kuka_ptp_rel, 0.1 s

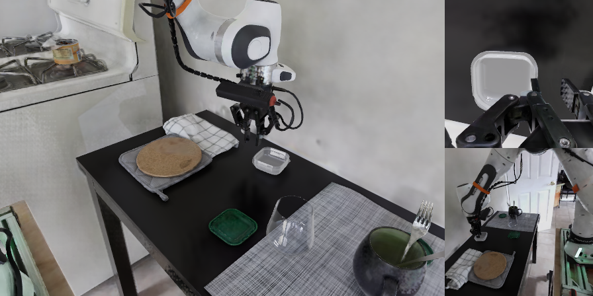R joints 3 34 2 -107 -2 140 -11, 639 56 80, 0 -1 -100, -29 96 -1, 28. Camera 98 -432 507, 56 63 -53, 75 -66 1

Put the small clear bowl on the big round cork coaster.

PTP_REL {A1 -0.01, A2 0.77, A3 0.00, A4 0.34, A5 -0.04, A6 0.35, A7 0.08}
GRIP(40.2)
